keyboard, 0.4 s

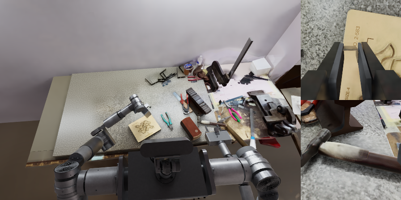R 428 1161 487, -7 41 91, 100 -2 9, 80. L -69 1141 603, 17 97 18, 65 2 -76, 11. Camera 1246, -2 85 53, 100 2 0

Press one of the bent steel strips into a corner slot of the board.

L> d56 f44 s92 e9 j1 x6
